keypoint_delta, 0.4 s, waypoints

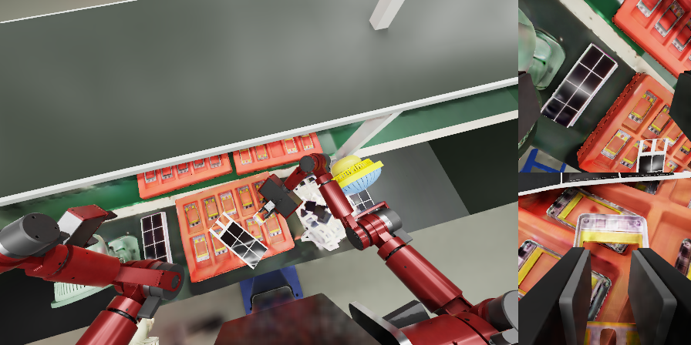R 27 807 98, -48 75 -47, -70 0 72, 21. L -460 605 29, -8 96 26, 57 -17 81, 78. Camera 904, 0 95 31, 100 0 0

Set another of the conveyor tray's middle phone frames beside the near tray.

R501500498505500494494501505
